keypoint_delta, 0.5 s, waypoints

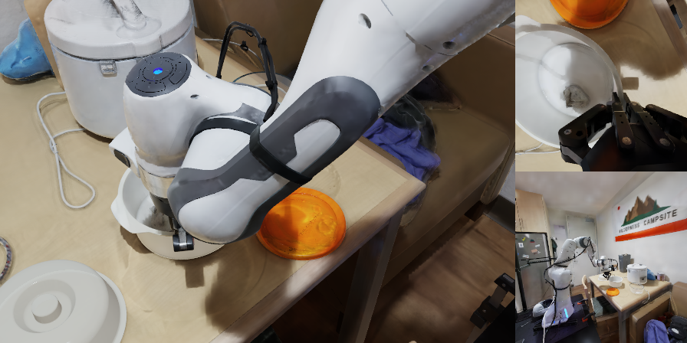R -109 682 521, -1 99 14, 13 14 -98, 10. Camera 758, 0 72 70, 100 0 0

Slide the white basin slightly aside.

R472499475516502489501499510
